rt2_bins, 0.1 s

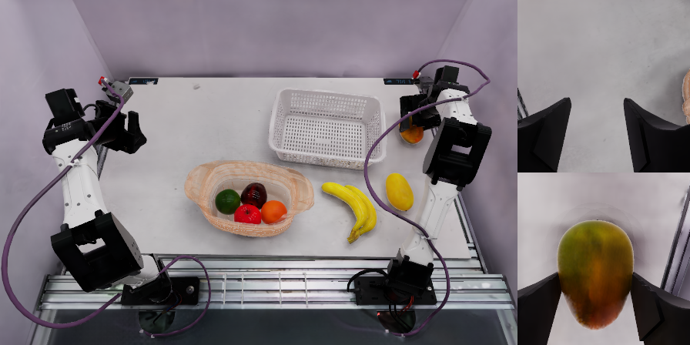R 516 -458 42, 47 4 -88, 7 -100 -1, 69. L 340 369 240, 74 -34 -59, -41 -91 0, 59. Camera -204 30 933, 52 2 -85, 0 -100 -2

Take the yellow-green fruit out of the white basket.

0 128 128 128 128 128 128 124 128 128 128 128 128 128 76
